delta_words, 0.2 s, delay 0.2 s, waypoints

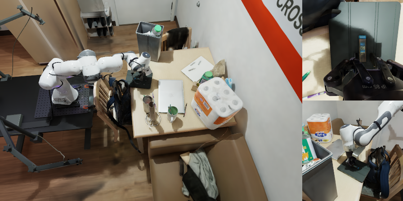R -94 1475 1010, -18 98 2, 14 0 99, 38. Camera 1504, 0 89 46, 100 -1 0

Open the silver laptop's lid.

R right 8 up 42 near 3 tipnear 2 ccw 5 close 1
